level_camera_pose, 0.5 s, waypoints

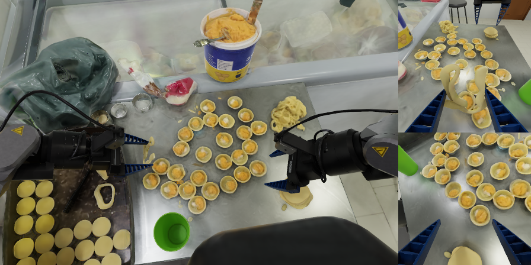R 198 645 184, -56 82 5, 29 14 95, 85. L -142 627 221, 87 47 14, 19 -4 -98, 61. Camera 755, 0 91 41, 100 0 0
R549661296444582505529514595085 L465657305587547514519496402061

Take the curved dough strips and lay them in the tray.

R570670285500600500551500586085 L430662307550586510526497403058
